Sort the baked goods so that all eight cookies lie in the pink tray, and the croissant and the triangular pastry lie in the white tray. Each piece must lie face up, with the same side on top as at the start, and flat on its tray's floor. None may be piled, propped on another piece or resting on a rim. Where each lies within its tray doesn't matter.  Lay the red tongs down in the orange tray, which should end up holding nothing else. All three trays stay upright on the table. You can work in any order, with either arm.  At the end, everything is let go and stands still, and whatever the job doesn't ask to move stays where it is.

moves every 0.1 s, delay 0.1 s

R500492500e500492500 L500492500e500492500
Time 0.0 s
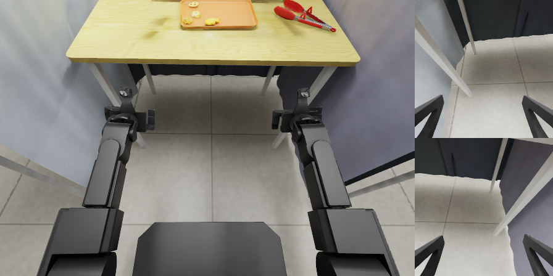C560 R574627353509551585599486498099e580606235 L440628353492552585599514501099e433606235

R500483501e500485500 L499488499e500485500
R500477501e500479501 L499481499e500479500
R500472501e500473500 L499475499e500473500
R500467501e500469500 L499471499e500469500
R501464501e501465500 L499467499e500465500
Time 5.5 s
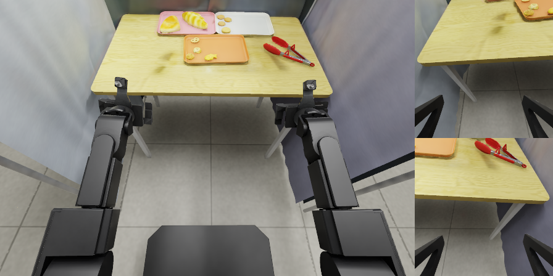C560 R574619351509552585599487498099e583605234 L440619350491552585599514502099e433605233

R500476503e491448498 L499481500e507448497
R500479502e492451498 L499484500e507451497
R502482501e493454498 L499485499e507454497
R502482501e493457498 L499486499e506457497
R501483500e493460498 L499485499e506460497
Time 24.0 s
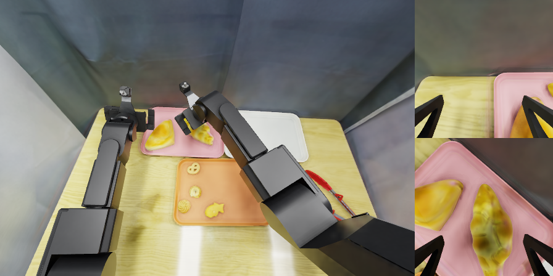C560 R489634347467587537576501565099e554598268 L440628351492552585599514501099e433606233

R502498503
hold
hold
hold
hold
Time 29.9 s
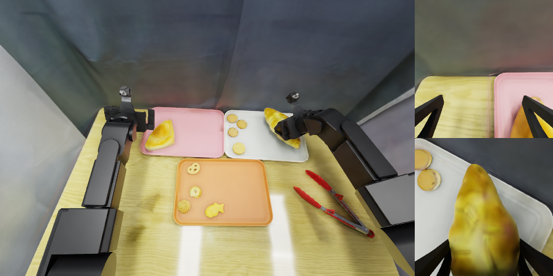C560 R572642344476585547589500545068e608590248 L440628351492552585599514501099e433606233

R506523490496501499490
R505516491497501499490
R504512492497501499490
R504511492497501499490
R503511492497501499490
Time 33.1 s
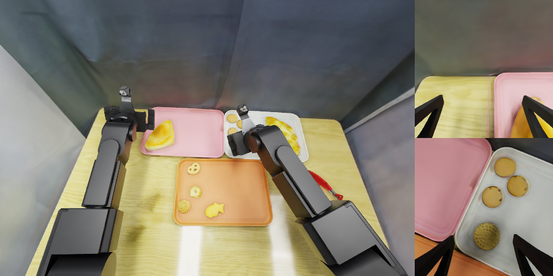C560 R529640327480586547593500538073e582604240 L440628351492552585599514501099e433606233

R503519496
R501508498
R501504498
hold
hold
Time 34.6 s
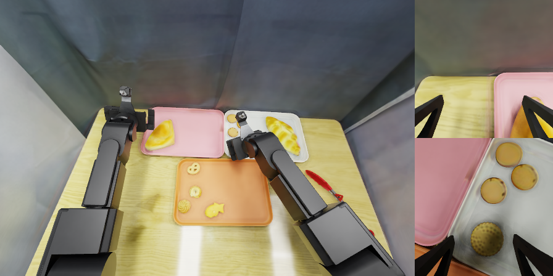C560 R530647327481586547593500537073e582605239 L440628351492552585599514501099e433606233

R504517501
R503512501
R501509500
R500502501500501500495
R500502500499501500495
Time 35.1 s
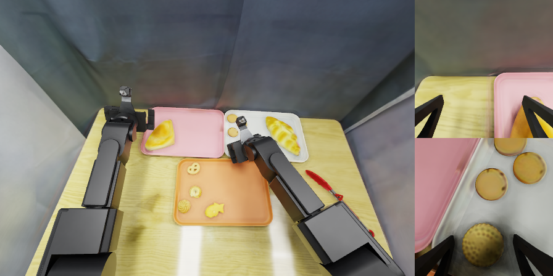C560 R531652327482587547593500537072e582605239 L440628351492552585599514501099e433606233

R500502500499500500492
R501502500500500500492
R501501500499500500492
R501502499499500499492
R501501500499500499492
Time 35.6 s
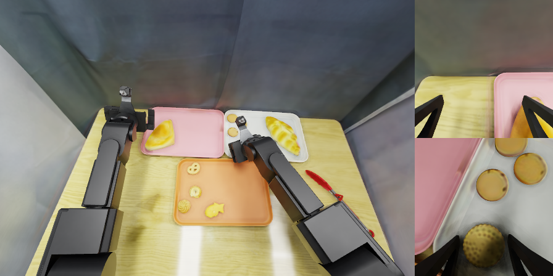C560 R531652327482586547593500537057e581605239 L440628351492552585599514501099e433606233

R501502499499500500492
R501501500499500500492
R502501500499500500492
R502501500500500500492
R502501500500500499492
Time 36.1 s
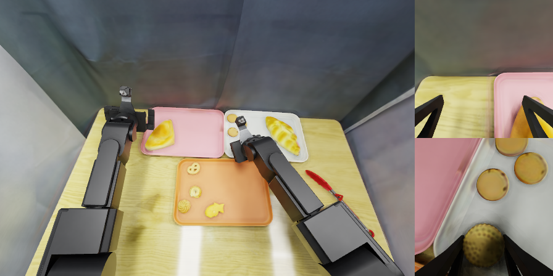C560 R530652327482586547593500537047e581605239 L440628351492552585599514501099e433606233

R502502500499500499495
R501501500499500500506
R501497500
R502492500
R501479500
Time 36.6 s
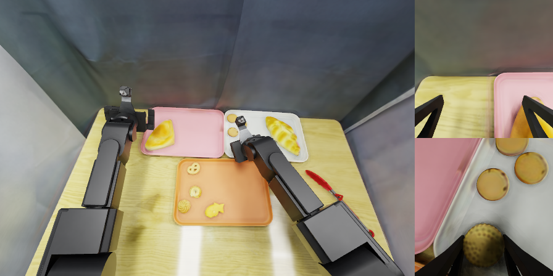C560 R531652327482587545593500537047e581605239 L440628351492552585599514501099e433606233

R499467501
R496463506505500502500
R497466508506500502500
R500476506504500501500
R501481507504500501500
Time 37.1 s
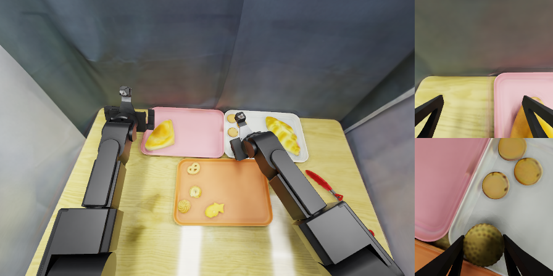C560 R529645325482589543593501538047e581605239 L440628351492552585599514501099e433606233

R502485507504501501500
R502486506504501501500
R501485506504500501500
R502488505503500501500
R502494503
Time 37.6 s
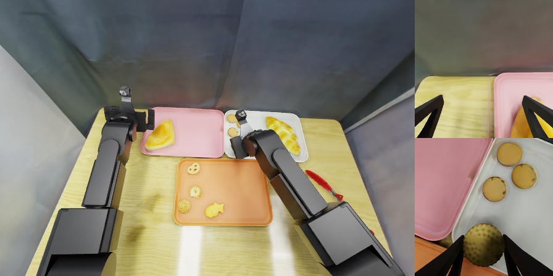C560 R530642326482588545593500537047e582605239 L440628351492552585599514501099e433606233

R501497502
R499497501
R499498501
R500498501
hold
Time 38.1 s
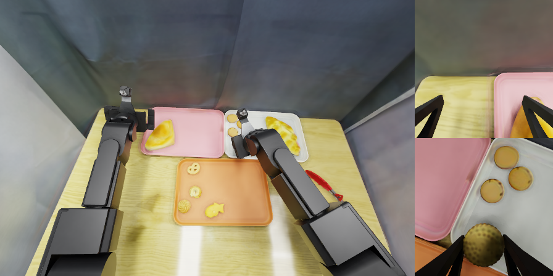C560 R530642327482587545593500537047e580604241 L440628351492552585599514501099e433606233

hold
R496499505
R492498510
R479498523
R469501532499499500500
R457503538499497500500
R455505541498497499500
R459508538497497498500
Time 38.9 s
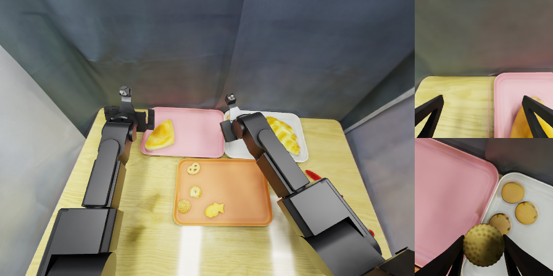C560 R517639343480586547593501538047e572603254 L440628351492552585599514501099e433606233

R462509534498497498500
R473520523498498498500
R480529515497499498500
R490534503495499497500
R495532497496499497500
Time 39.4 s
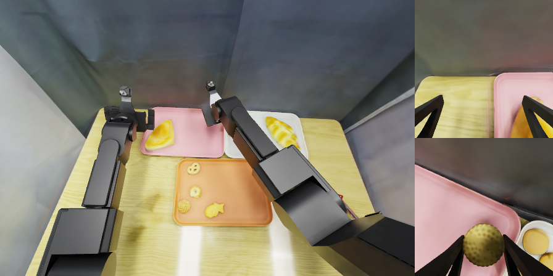C560 R506644356479586547592501539047e561598269 L440628351492552585599514501099e433606233

R497522495498499498500
R496516495498499498500e501495507
R494509496e501495506
R497506497499497498500
R503504500
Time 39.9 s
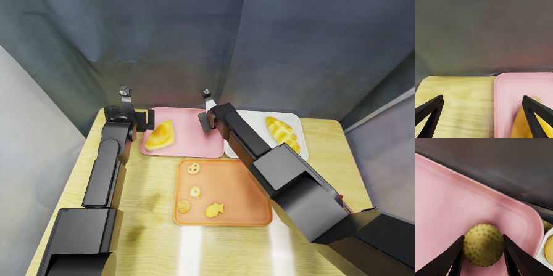C560 R503649355478586546591502541047e559597271 L440628351492552585599514501099e433606233

R504504500
R504504500
R503504500
R502503500
R501502500
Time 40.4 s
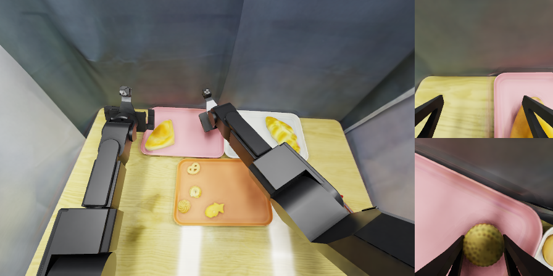C560 R504650355479587545591501540047e559597271 L440628351492552585599514501099e433606233

hold
hold
hold
hold
R500499500500500500515
R500499500500500500515
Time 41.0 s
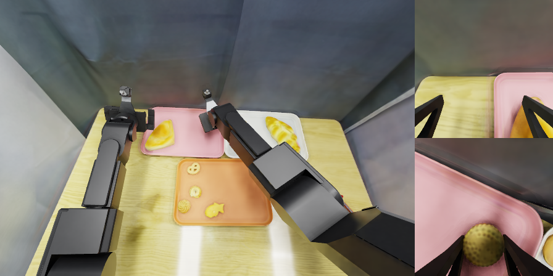C560 R504651355479587545591501541050e560596271 L440628351492552585599514501099e433606233

R500493500500500500510
R500488500
R502474494501494500500
R502462488501488500500
R510466479502480501500e542497494
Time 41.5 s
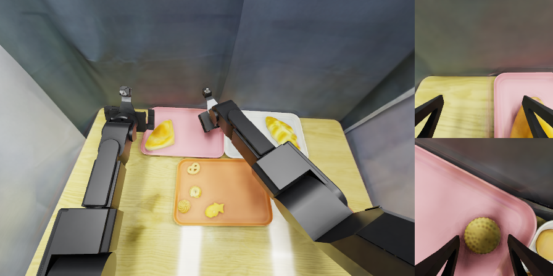C560 R506644353478588541588499548060e565596271 L440628351492552585599514501099e433606233

R512479469501472501500e549494492
R522492470500470497505
R519495475499471499505
R517496487499471499500
R518491500501471499500
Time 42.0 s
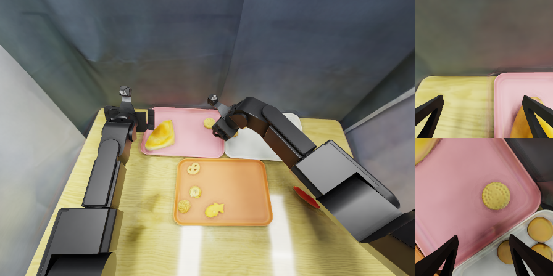C560 R513640340462589524554500584063e583591272 L440628351492552585599514501099e433606233

R525496512500473497500
R529506512498473496500
R528516512497480496500
R526521511497488496500
R515521502497495497500
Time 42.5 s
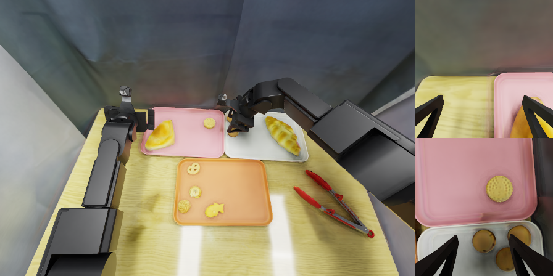C560 R524641345456590505507498600063e590575287 L440628351492552585599514501099e433606233

R505517498498500498500
R497508497
R495503497
R494502497
R493501497
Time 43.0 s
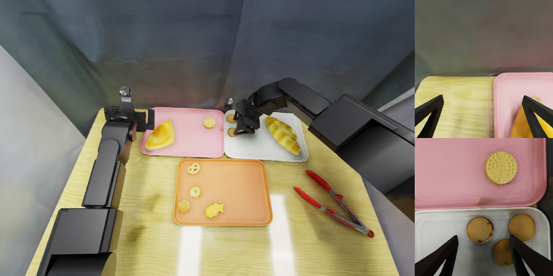C560 R528645345458591503507499600063e589572289 L440628351492552585599514501099e433606233

R493501497
R493501497
R495501497
R498501498
hold
hold
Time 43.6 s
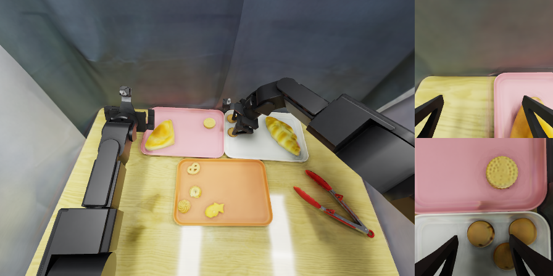C560 R526644345458591503506499600063e588573290 L440628351492552585599514501099e433606233

R498508494
R496516490499500500500
R496523486497499500500
R498527487496499500500
R501515496498500499500
R503504504500501499500
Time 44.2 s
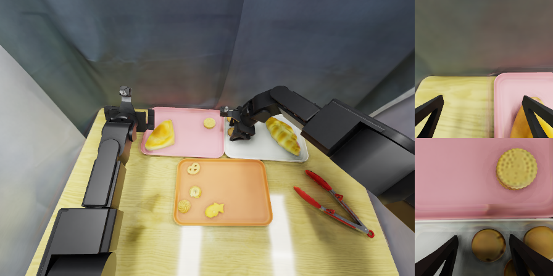C560 R525652343457590502505501600063e586574290 L440628351492552585599514501099e433606233

R502501505501501499495
R503502502500501499495
R503502500500500499492
R503502500500500499492
R504502500500500499492
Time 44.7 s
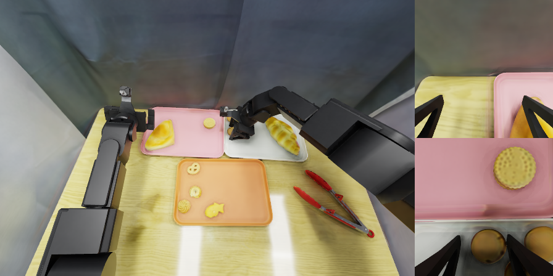C560 R525652343457590503505500600053e585574290 L440628351492552585599514501099e433606233

R504502500500501499492
R504502500500501499492
R504501501500501499492
R504501500499501499492
R503501500499500499492
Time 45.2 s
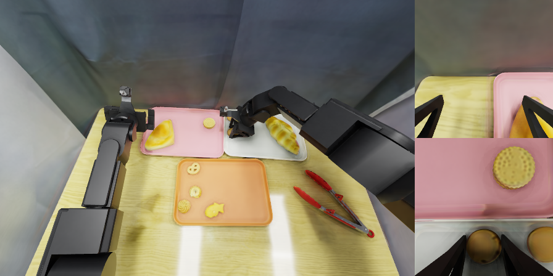C560 R525652344457590503505499600042e585574290 L440628351492552585599514501099e433606233

R503501500500501499495
R503502500500501499495
R503496500500500499506
R503491500
R501479500
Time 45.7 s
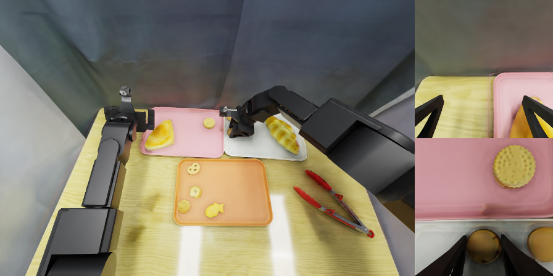C560 R525652344459591503506500600042e585574290 L440628351492552585599514501099e433606233

R499468501
R498468503502500503500
R498476501502500503500
R498487499501499503500
R499493498
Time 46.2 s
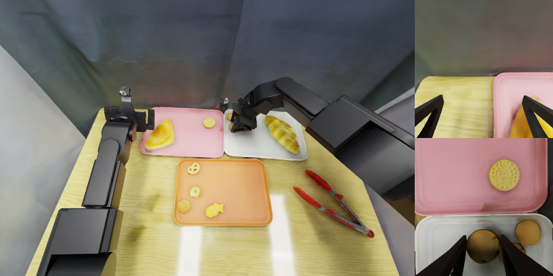C560 R525642344459591503506500600042e588573289 L440628351492552585599514501099e433606233

R501496499
R501496499
R501496499
R501496499
R501497499
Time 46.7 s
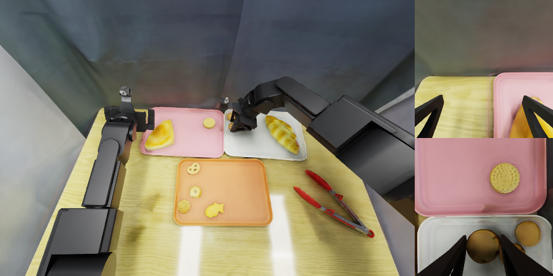C560 R525642344459591503506500600042e589574289 L440628351492552585599514501099e433606233

R499497500
R499498500
R499498500
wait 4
R495500498500502500500
R489499496
R473499490500510501500
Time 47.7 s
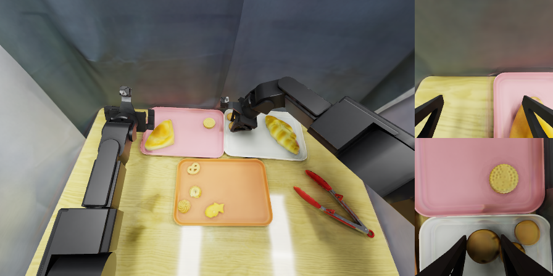C560 R524641343459591503508500600042e588577286 L440628351492552585599514501099e433606233

R461497488500519501500
R447498480500521503500
R440498478501521504500
R452503485501514504500
R466510489501507503500
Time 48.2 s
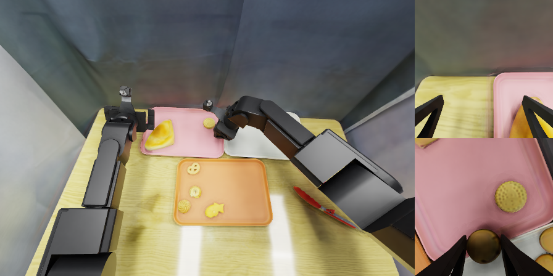C560 R507644336462591517544501590042e582589276 L440628351492552585599514501099e433606233

R487516498501504500500
R494520498
R500520498
R500517497498500497500
R497509497
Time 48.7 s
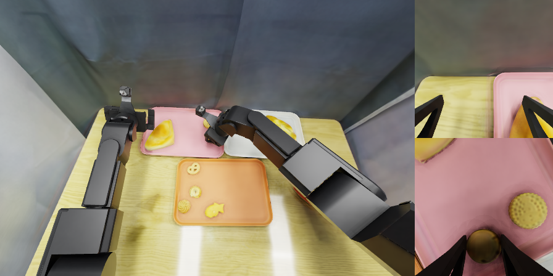C560 R504649337462590521549500587042e577592273 L440628351492552585599514501099e433606233

R496506497
R496505498
R496505498
R496505498
R497502499
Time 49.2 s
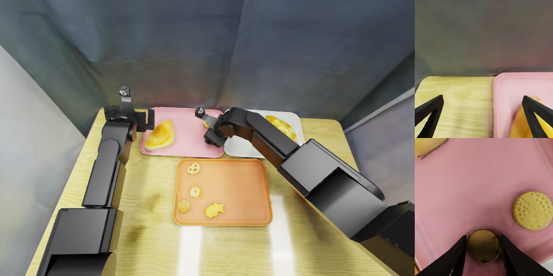C560 R503651336463591520548500588042e577592273 L440628351492552585599514501099e433606233

hold
hold
hold
hold
hold
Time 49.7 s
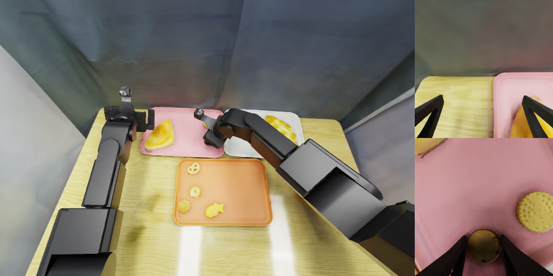C560 R503651336463591520548500588042e576592273 L440628351492552585599514501099e433606233

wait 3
R500499500500500500515
R500499500500500500515
R500493500500500500510
R500487500
R505471501502503502500
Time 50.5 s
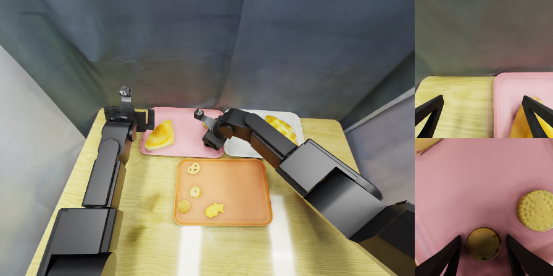C560 R504651335466592519548500588055e577593272 L440628351492552585599514501099e433606233

R510457502504507505500
R529463507508516509506
R548481509509525510506
R557494517508528508507
R552495528509527508505
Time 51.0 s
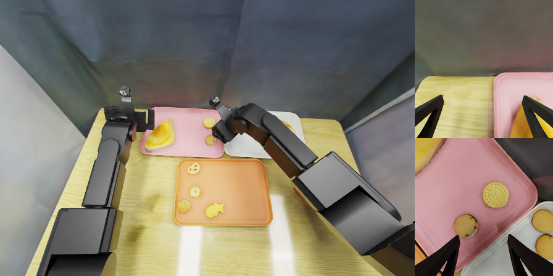C560 R518641340465585539574499568061e584596264 L440628351492552585599514501099e433606233

R544494536508522507505
R542499536506517505500
R535512526502512502500
R529515520501508501500
R518511513501505501500
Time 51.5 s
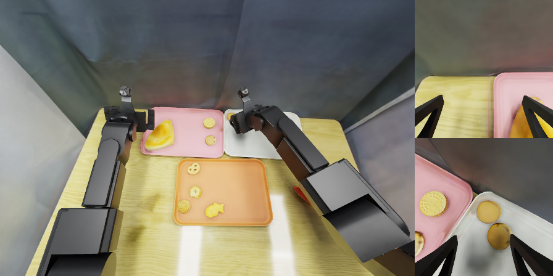C560 R532643354469577556588501547065e586597259 L440628351492552585599514501099e433606233

R512510507499503500500
R507504504
R506498505
R506494505
R505494505
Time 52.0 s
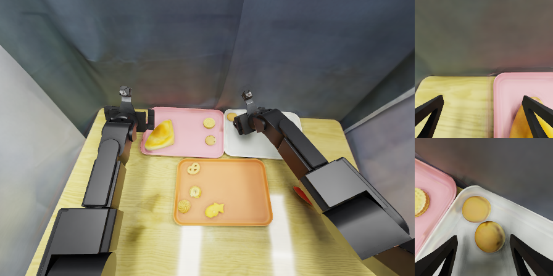C560 R535647355471578556589501545065e586597260 L440628351492552585599514501099e433606233

R505494505
R505494505
R503495504
R502496503
R501498501
R501498501
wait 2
R501504503
R502509506
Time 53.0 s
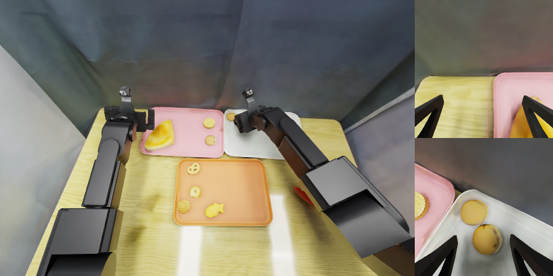C560 R535645356471576557589501545065e586596261 L440628351492552585599514501099e433606233

R504517504
R503522500
R500520496
R497515495
R495507497499499499495
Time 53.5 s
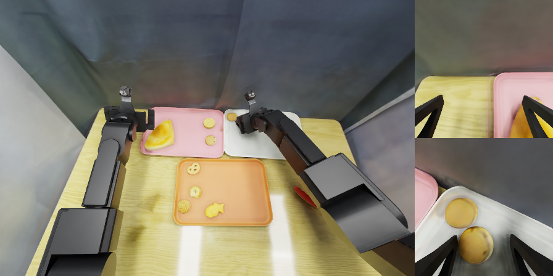C560 R538651358472577558590501543065e585596263 L440628351492552585599514501099e433606233

R495505497500499499495
R495504497500499499492
R495504496499499500492
R495504496499499500492
R496504496499499500492
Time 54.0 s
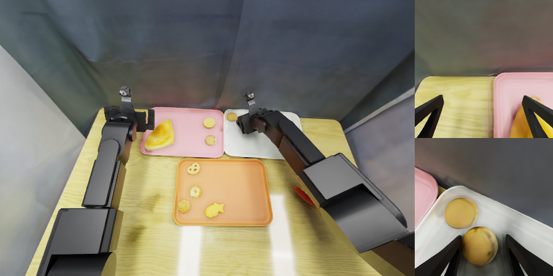C560 R538651358472576558590500544051e585596263 L440628351492552585599514501099e433606233

R496504496499499500492
R498504497499500500492
R498503497499499500492
R498503497499499500492
R499503497499500500495
